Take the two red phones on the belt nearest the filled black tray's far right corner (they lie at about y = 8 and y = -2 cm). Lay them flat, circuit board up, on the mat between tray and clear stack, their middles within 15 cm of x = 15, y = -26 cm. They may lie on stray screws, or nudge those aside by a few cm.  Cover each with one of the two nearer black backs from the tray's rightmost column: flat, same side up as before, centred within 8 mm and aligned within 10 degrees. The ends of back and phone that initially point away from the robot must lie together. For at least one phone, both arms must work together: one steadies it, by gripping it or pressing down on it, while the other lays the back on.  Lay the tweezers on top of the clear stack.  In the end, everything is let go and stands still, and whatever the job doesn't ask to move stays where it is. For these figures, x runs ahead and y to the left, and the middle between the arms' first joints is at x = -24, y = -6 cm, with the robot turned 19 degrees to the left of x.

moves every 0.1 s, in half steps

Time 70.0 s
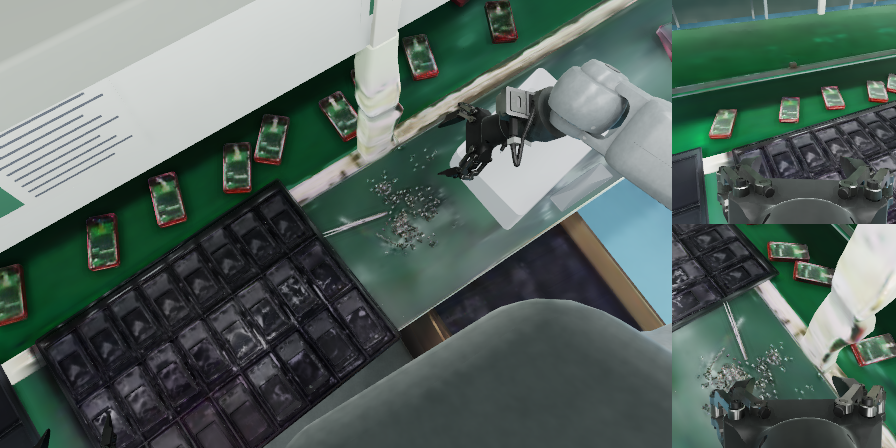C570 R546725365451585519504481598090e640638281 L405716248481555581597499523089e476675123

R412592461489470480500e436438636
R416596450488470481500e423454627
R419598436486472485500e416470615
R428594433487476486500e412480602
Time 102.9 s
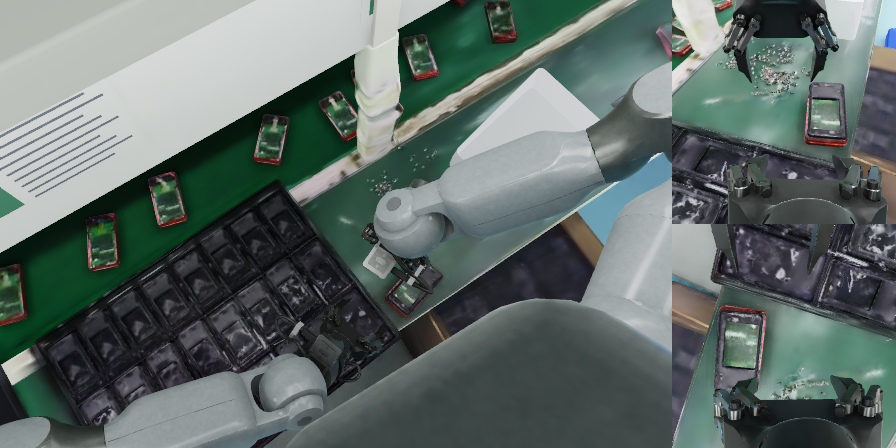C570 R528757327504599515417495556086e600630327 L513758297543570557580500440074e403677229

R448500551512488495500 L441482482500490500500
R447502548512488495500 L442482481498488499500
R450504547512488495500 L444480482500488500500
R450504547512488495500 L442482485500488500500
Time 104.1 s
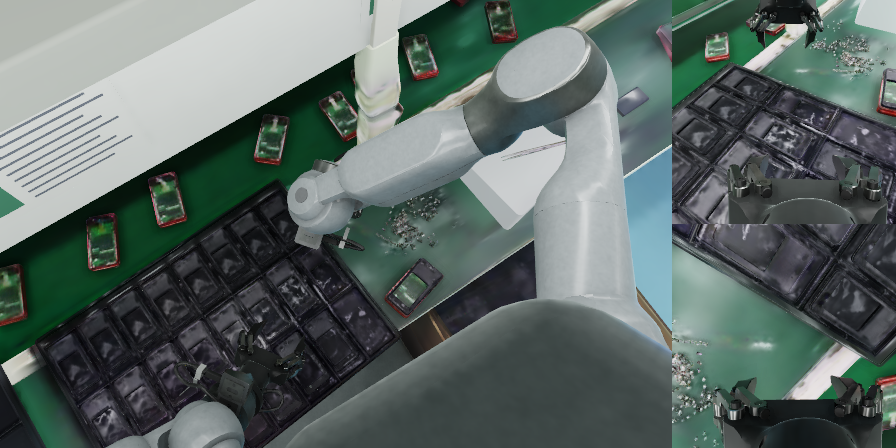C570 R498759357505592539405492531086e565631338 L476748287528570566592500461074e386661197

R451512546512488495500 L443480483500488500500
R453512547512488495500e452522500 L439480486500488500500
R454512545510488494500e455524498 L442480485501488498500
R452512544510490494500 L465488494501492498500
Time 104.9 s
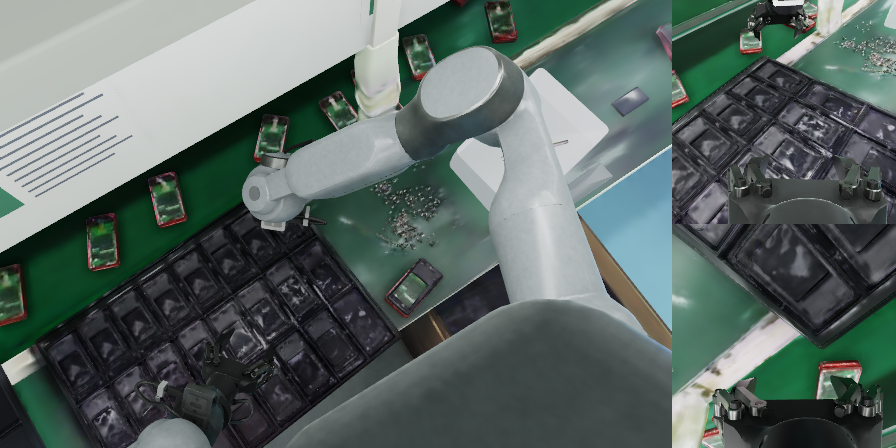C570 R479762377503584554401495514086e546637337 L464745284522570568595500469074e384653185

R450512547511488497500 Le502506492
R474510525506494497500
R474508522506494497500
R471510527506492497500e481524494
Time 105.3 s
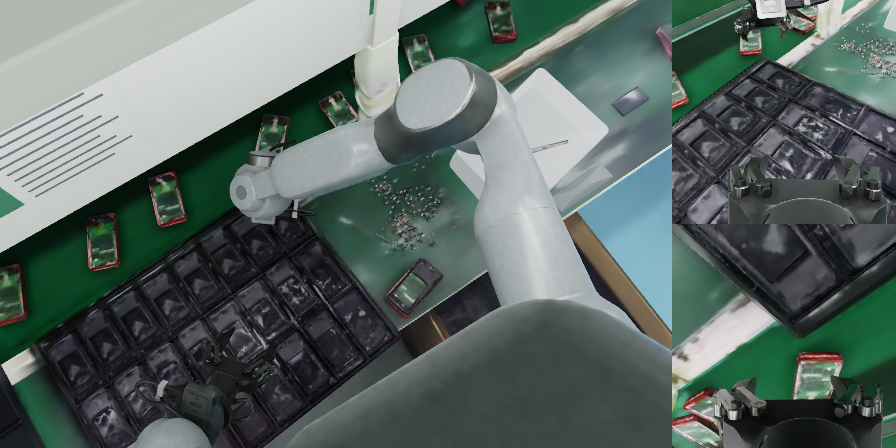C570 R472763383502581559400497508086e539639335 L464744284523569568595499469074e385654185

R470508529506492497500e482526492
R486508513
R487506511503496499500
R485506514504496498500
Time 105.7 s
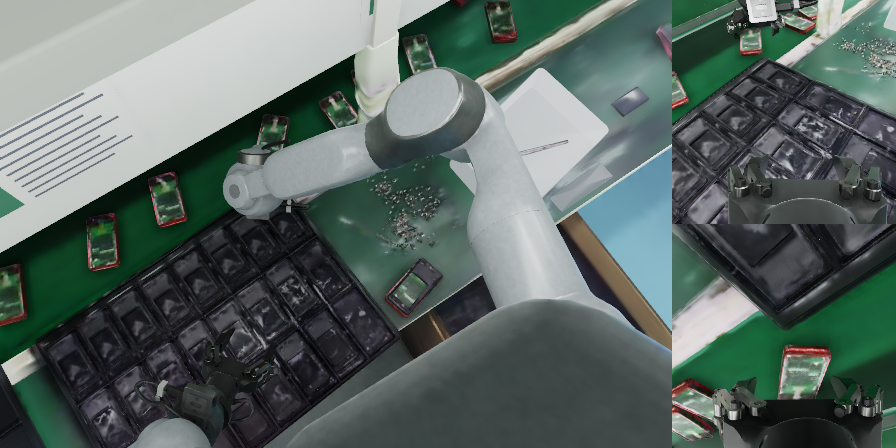C570 R468764387501579561400498504086e537642334 L464744284523570568595499469074e385654185

R485506514504496498500
R487506511
R491504508503496499500
R492504509e504518498
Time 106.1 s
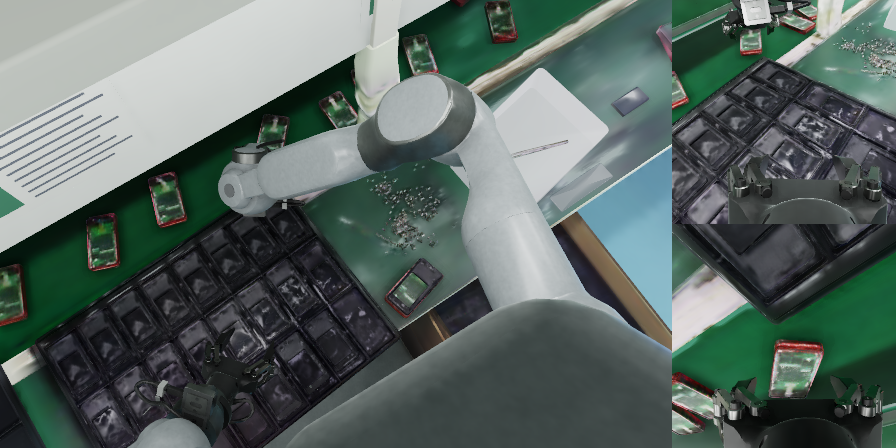C570 R466764390500578563400498502086e534643333 L464744284523570568595499469074e385654184

R493506508e504520498
R497508505500500500500
R498504508503498499500
R497504505
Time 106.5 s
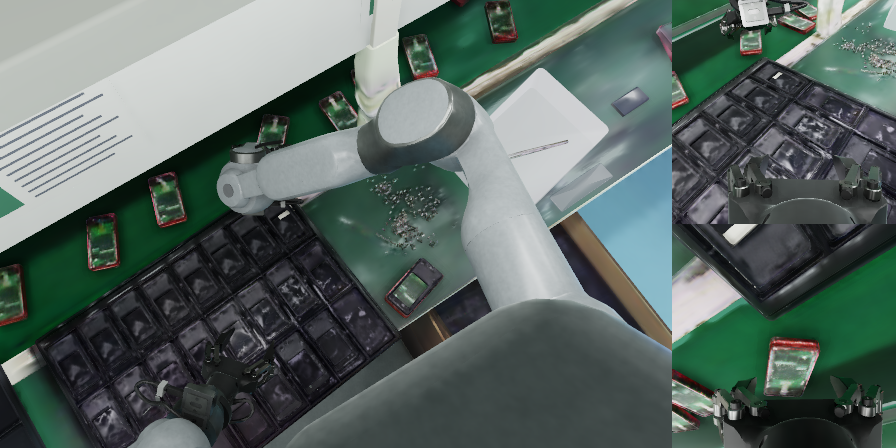C570 R465764391499577564400498501086e535646333 L464744284523570568595499469074e385654184

R499504502
hold
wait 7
R502512508500506500500
R504522514500510500500
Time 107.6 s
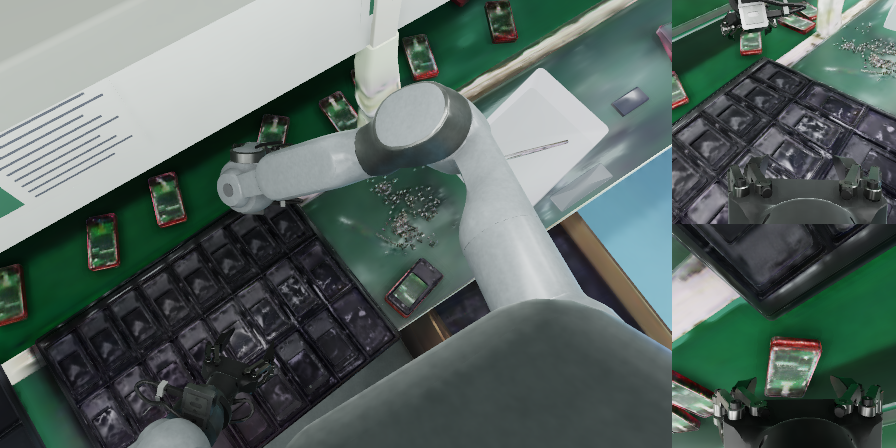C570 R465766393501577564400499503086e534647332 L464744284523570568595499469074e385654184

R501522510500510500500
R497520501
R497518498
R498518499
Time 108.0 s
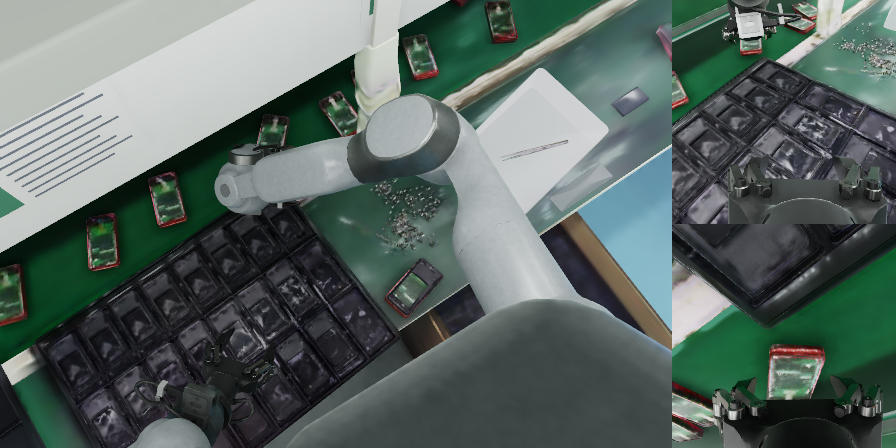C570 R465770394503577564400499506086e531651331 L464744284523570568595499469074e385654184

R498514499
R498512499e506520497
R497510498e506522497
R504514498
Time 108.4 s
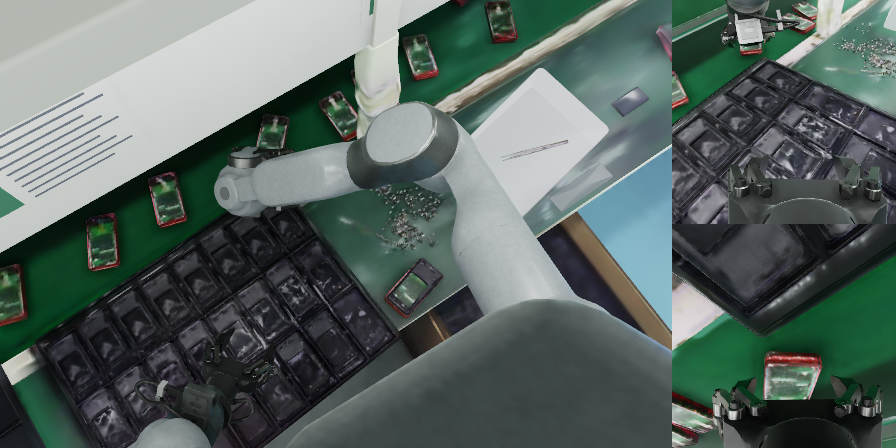C570 R464772393502577564400499505086e531654330 L464744284523570568595499469074e385654184

R506512501
R503506502
hold
hold
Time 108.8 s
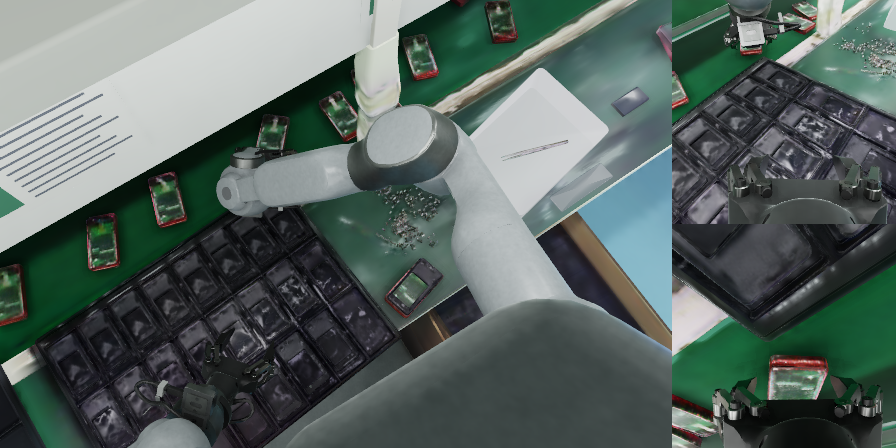C570 R465774394503577564400499506086e532655329 L464744284523570568595499469074e385654184

hold
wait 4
R500500500500500500460
R500500500500500500460
R500500500500500500460
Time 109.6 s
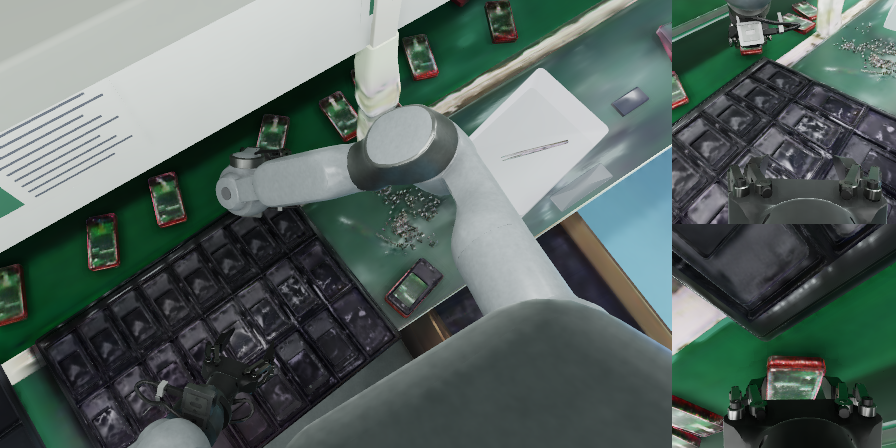C570 R465774394503577564400499506062e532655329 L464744284523570568595499469074e385654184

R500500500500500500460
R500500500500500500460
R500500500500500500460
R500478500
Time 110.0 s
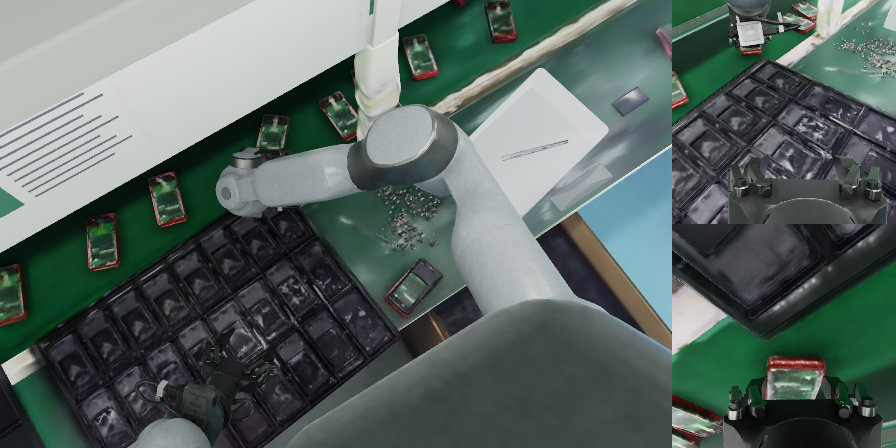C570 R465773393503577564400499506062e532654330 L464744284523570568595499469074e385654184

R500456500
R506438497
R512432495500498500490
R526456475500492500490
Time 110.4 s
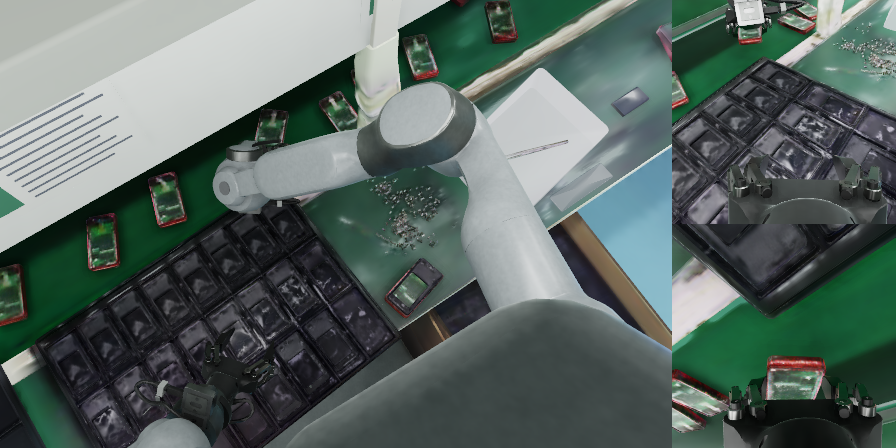C570 R465763391501577564400498504062e536647333 L464744284523570568595499469074e385654184

R540476463502486501490
R554498450499484497490
R554502450498486499490
R550500453500486500490
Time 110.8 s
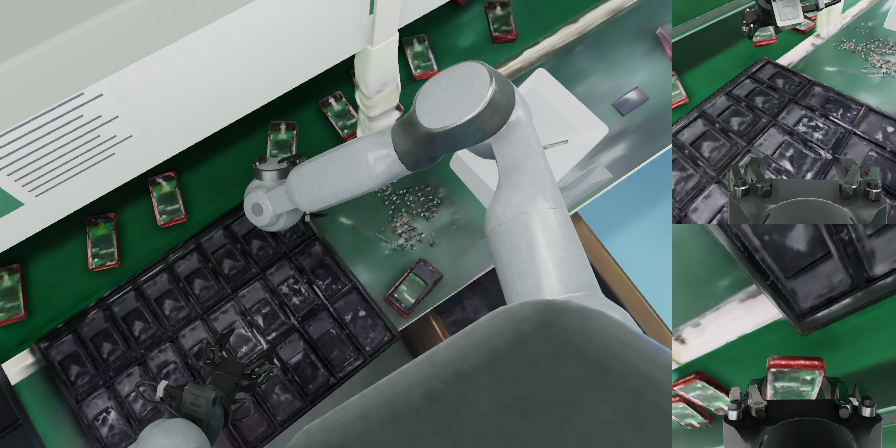C570 R474761381494577564400499493062e547642336 L464744284523570568595499469074e385654184

R551502451500486500490
R549502450498486499490e562496505
R549502450498486499490e563500503
R553504447498488499490
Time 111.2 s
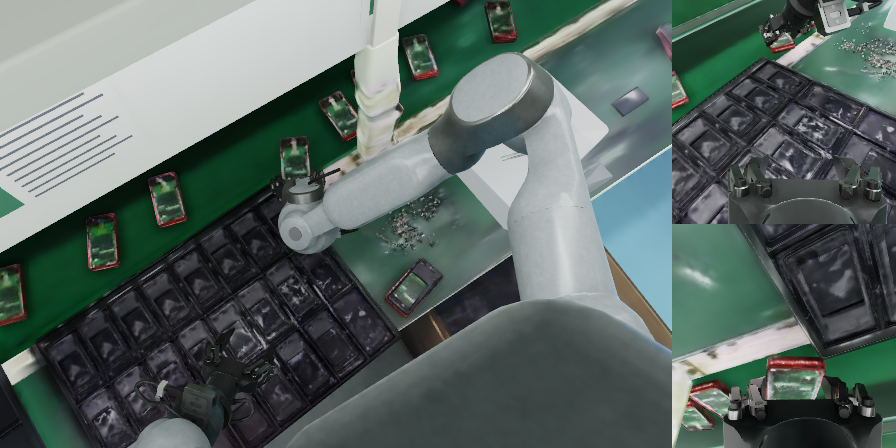C570 R482762371487577563402499482062e558641337 L464744284523570568595499469074e385654184

R554506446498486499490
R551502446500486500490
R551500451500488500490e562502496
R550504448498486499490e567508492
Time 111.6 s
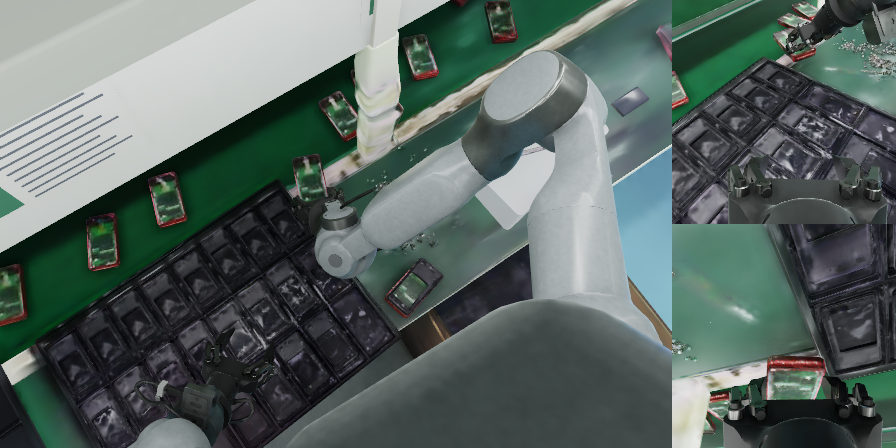C570 R490762361480576562404499471062e568640337 L464744284523570568595499469074e385654184

R556506447498488499490
R557506445498488499490
R552506445498486499490
R550504448498486499490e567508483
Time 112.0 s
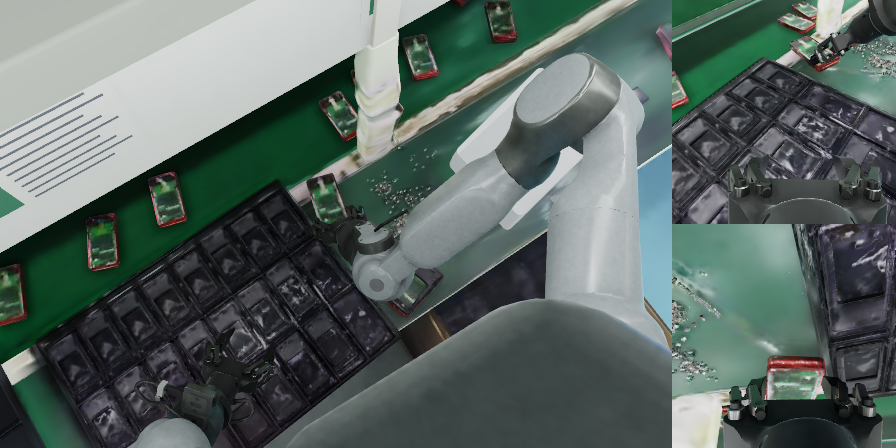C570 R499762350473576559408499460062e578640335 L464744284523570568595499469074e385654184

R550502448498488499490e574514480
R556506447498490499490
R554506446498488499490
R555506444497488498490
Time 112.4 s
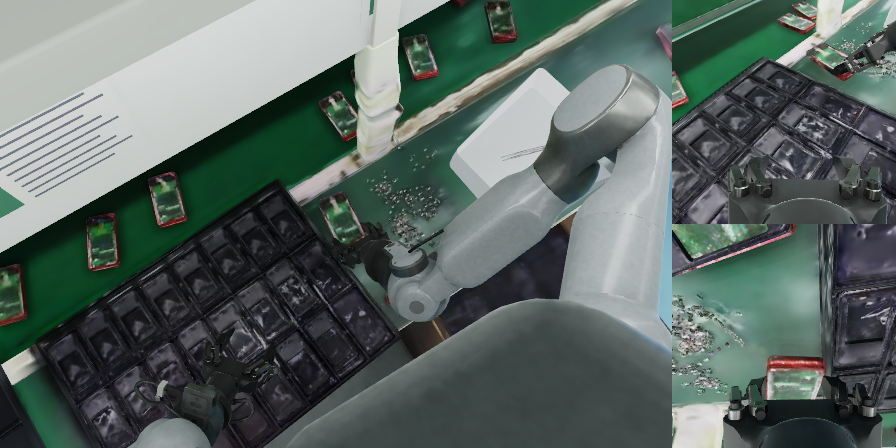C570 R508763340468576556413499451062e589641332 L464744284523570568595499469074e385654184

R554504446498488499490e568504470
R534502469500494500490e556512474
R535508471497496498490
R529504470498492499490
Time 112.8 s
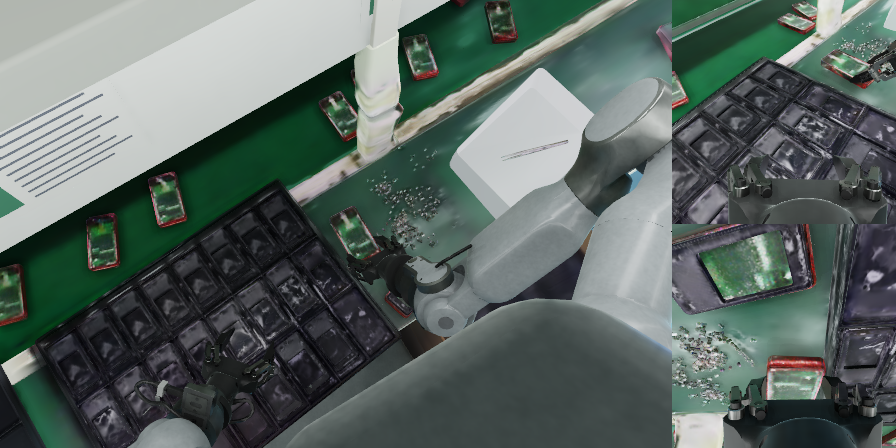C570 R514763333464577553417499444062e598642328 L464744284523570568595499469074e385654184

R532506468498492499490
R521504480e531506481
R517512487e523516483
R513514489
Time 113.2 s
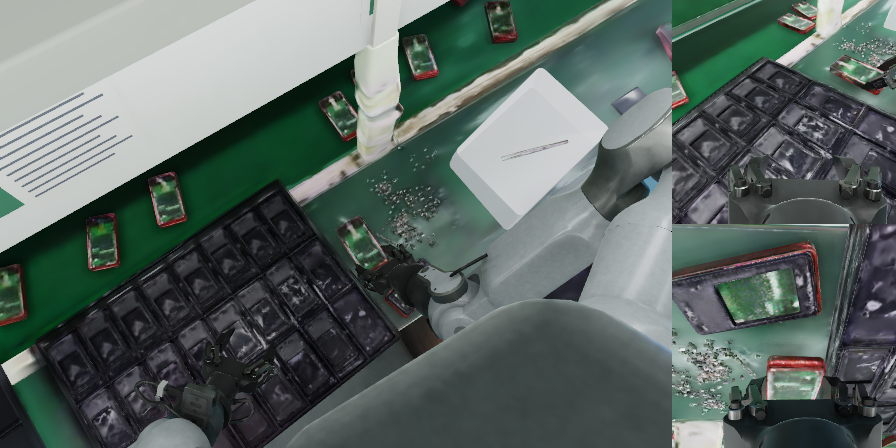C570 R517765329462577551419499442062e603642325 L464744284523570568595499469074e385654184

R513516489
R509514492
R508512493e513514489
R508510493e517514487
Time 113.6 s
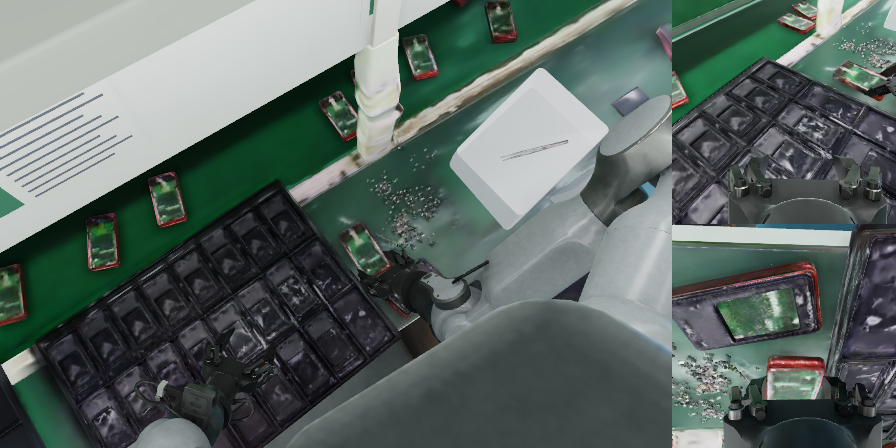C570 R518768326462577551419499442062e603645324 L464744284523570568595499469074e385654184

R512508495
R509510496
R508508498
R505504499
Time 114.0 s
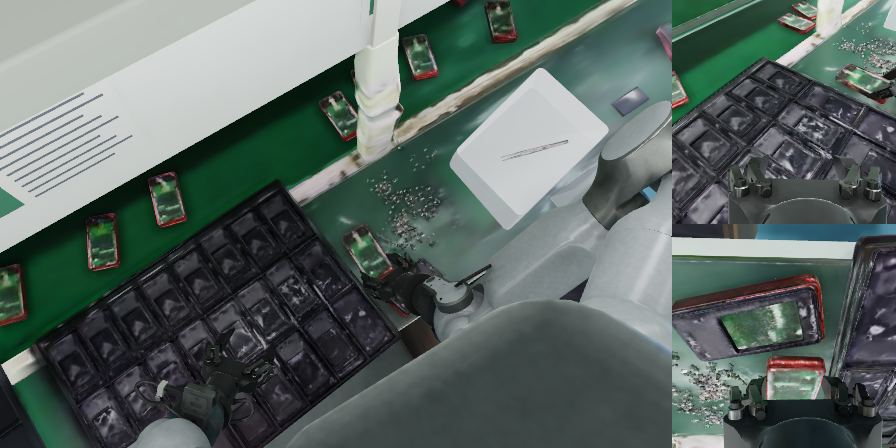C570 R520769326462577551419499442062e604646323 L464744284523570568595499469074e385654184

Re512506491
Re512506491
R503500502
hold
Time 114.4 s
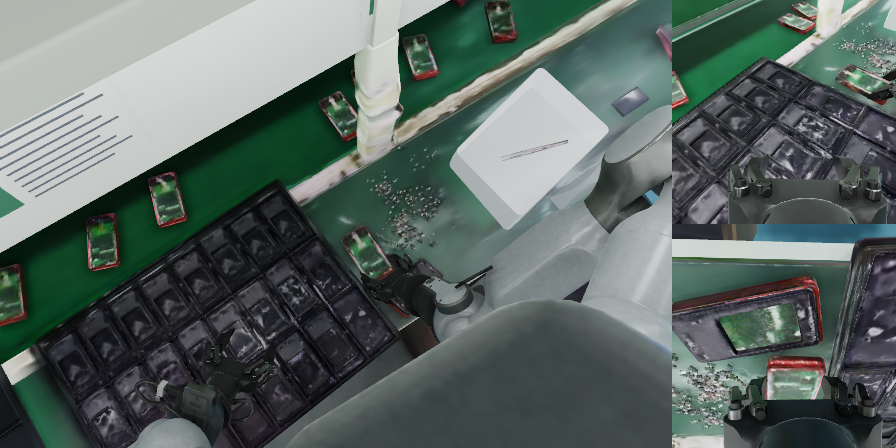C570 R520769325462577551419499442062e605647322 L464744284523570568595499469074e385654184

hold
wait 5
R500500500500498500514
R500500500500498500507
R500500500502500501505
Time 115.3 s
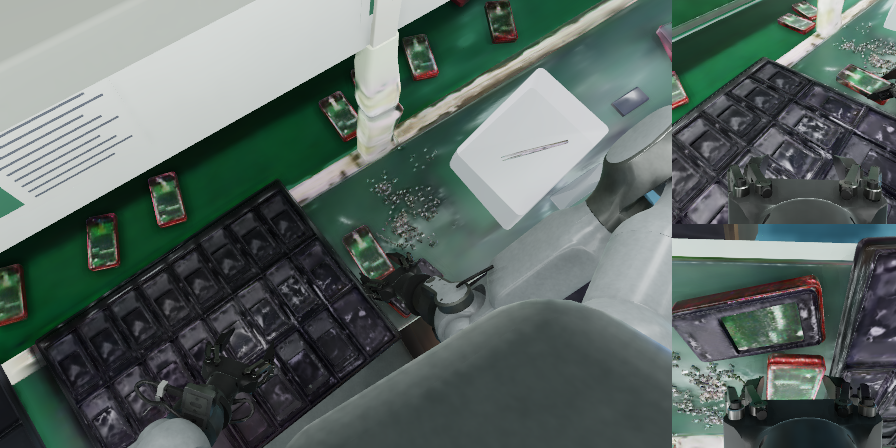C570 R520769326462577551419499442069e606647322 L464744284523570568595499469074e385654184

hold
R502504497
hold
R497480498
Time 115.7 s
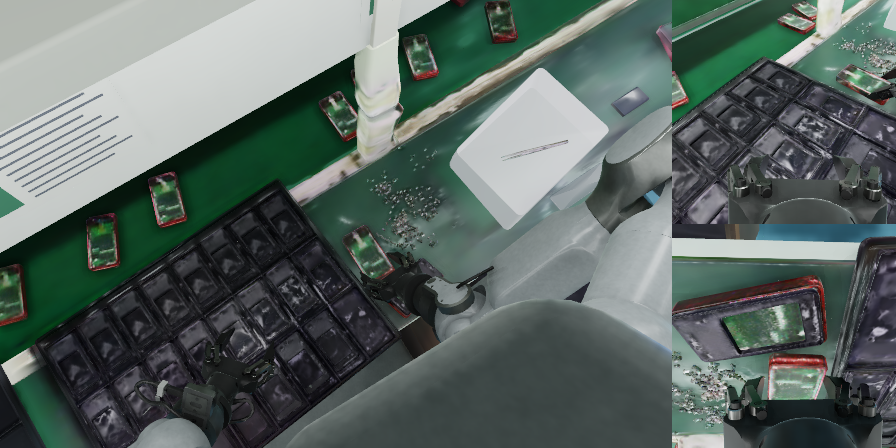C570 R520769326463577552418499442069e606647322 L464744284523570568595499469074e385654184

R494458499
R485458503490500494500
R479470504482502487500
R460472514479502488500
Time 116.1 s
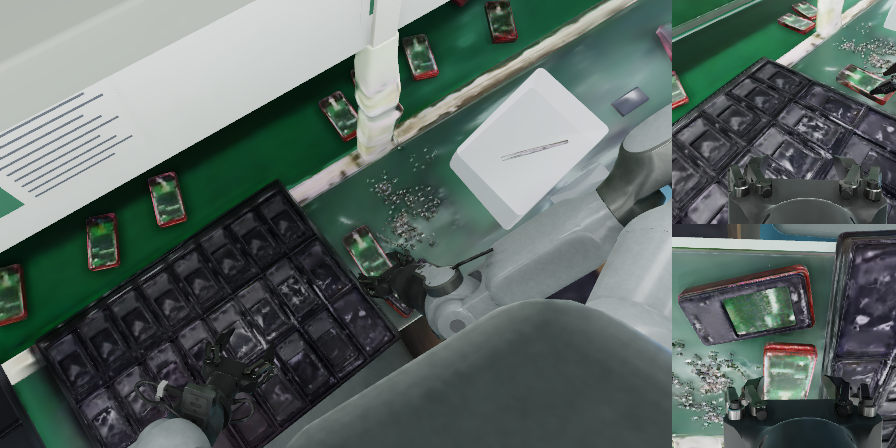C570 R519765324470585542418500442069e607642322 L464744284523570568595499469074e385654184

R454480513477500484500
R445484515477498484500
R444486517477498484500
R447488516477500484500
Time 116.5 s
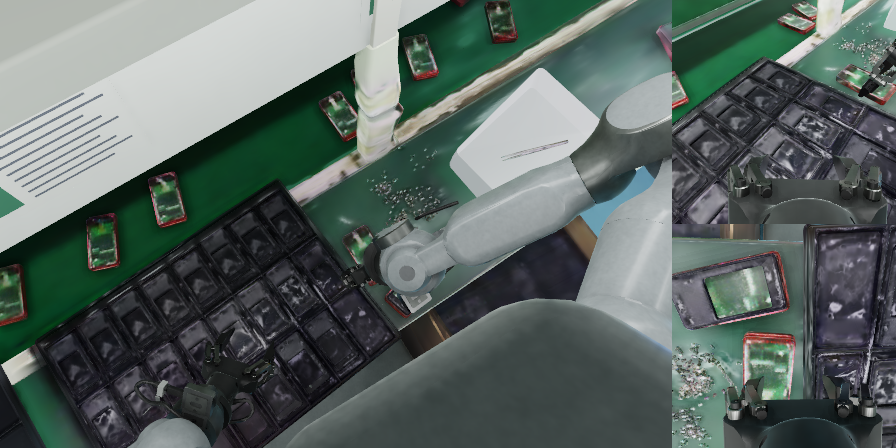C570 R512764323483596523418499442069e599639328 L464744284523570568595499469074e385654184

R446490518479500484500
R465492517491500492500
R468494516491498492500
R476500502484500488500
